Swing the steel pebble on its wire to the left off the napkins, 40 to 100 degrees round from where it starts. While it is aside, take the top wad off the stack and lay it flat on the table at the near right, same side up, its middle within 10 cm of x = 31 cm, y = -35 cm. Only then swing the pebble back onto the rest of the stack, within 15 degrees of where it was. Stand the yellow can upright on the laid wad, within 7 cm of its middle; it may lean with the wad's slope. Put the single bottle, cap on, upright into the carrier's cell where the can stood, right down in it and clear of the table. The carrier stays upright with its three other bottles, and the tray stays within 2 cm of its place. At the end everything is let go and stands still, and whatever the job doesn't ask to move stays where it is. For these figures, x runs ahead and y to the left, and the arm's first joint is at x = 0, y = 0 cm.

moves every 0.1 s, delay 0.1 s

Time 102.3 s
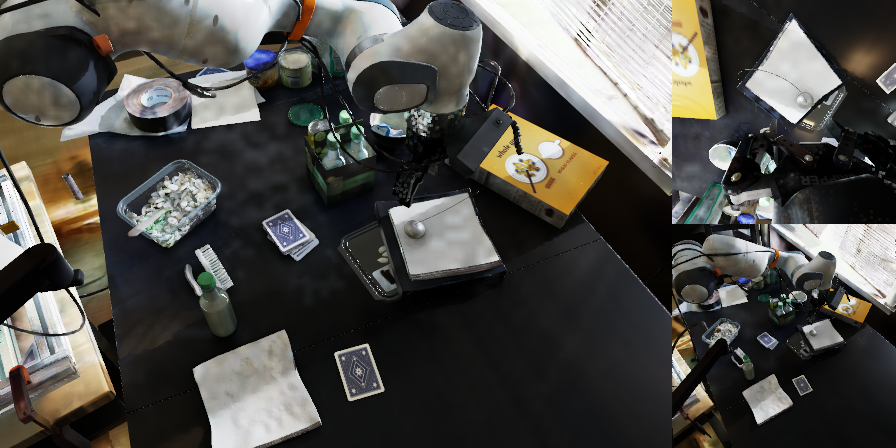C553 R531672403499600503440502420088e417576377

R450482533497500497500
R461490522498500497500
R465491521498500496500
R467490523497500495500
R466487529497501494500
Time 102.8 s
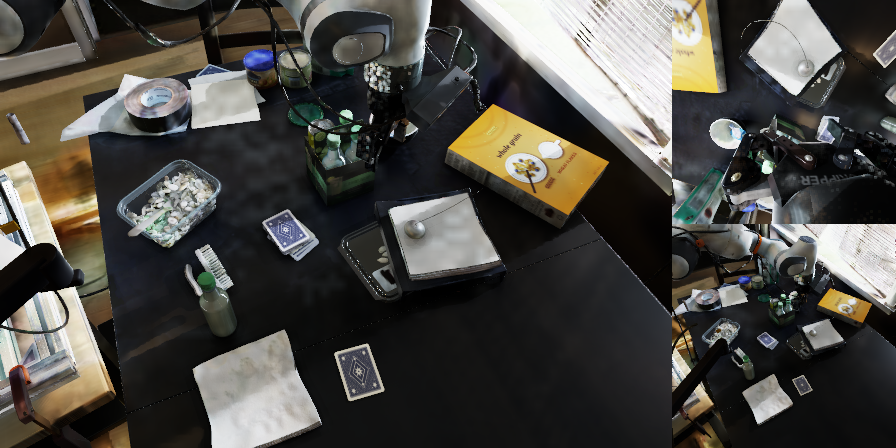C553 R518667413500600500440500420088e409561381

R472488526497500495500
R472486528496501494500
R472486528495502493500
R471485531495503492500
R476488526496502493500
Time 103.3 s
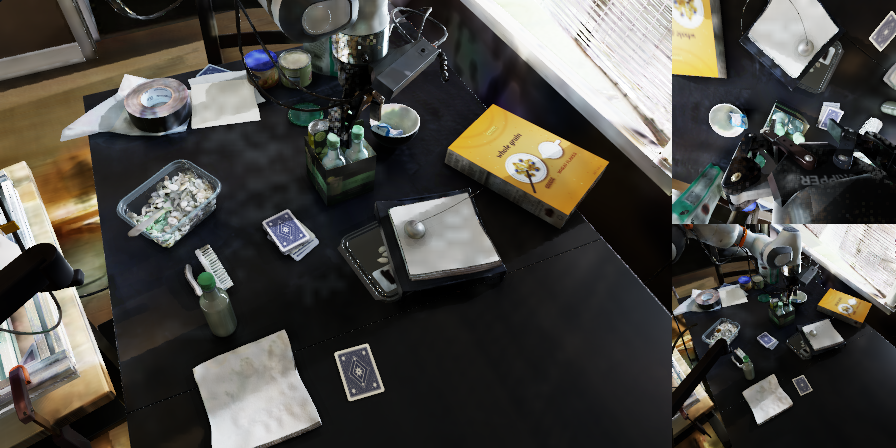C553 R507663424504600495438498422088e401553384

R475489527497502493500
R474491527497501494500
R474492527498501494500
R476493526498501494500
R481496524499501495500
